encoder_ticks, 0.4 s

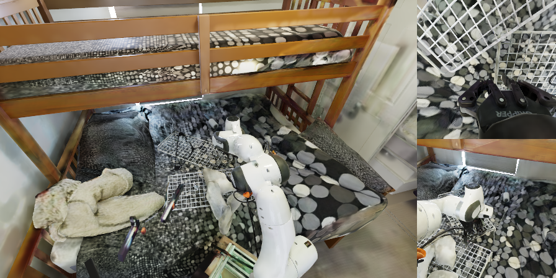R joints 64 33 -21 -91 10 125 31, 509 -486 201, 0 -6 -100, 99 17 -1, 34. Camera 73 351 1192, 45 -60 -66, -81 -59 -2
2777,2420,1812,1015,2160,3470,2400,34

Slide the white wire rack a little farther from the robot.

2769,2458,1818,1033,2170,3488,2393,35
